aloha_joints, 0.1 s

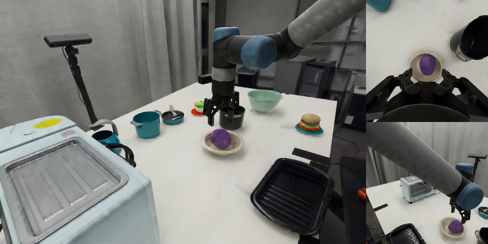R joints -209 -65 103 -128 -90 -4, 581 -166 109, 1 0 -100, -42 -91 0, 85. Camera 347 422 430, 50 -73 -46, -84 -54 -5
[-3.644, -1.135, 1.801, -2.242, -1.568, -0.064, 1.00]

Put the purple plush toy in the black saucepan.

[-3.645, -1.112, 1.814, -2.273, -1.568, -0.074, 1.00]
